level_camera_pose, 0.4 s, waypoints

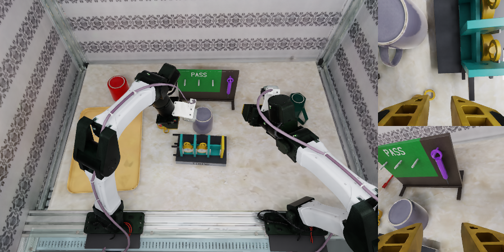R 190 755 519, -29 50 82, 94 30 16, 34. L -73 819 509, 27 96 4, -14 8 -99, 19. Camera 963, -3 86 51, 100 3 0
R547689380471550582594530516034 L482705377527596504486508401019

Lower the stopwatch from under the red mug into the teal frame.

R545693377465557574593530521033 L473710385523597502475508404062
